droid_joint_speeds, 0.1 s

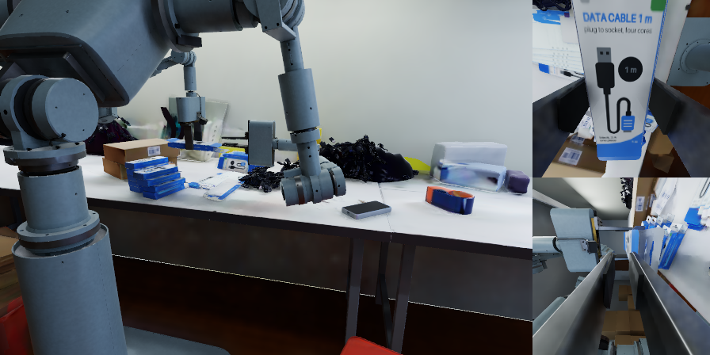R joints -44 78 -108 91 -77 72 -3, 407 -100 207, 0 100 2, 0 2 -100, 17. L joints -23 96 -17 -87 -65 107 4, 414 33 186, 1 0 -100, -100 -1 -1, 62. Camera -647 -542 382, 93 26 -26, 27 -96 0

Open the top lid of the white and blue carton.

[0.04, 0.12, -0.01, -0.28, 0.02, 0.05, -0.26, 0.81, 0.00, 0.00, 0.00, 0.00, 0.00, 0.00, 0.00, 0.45]
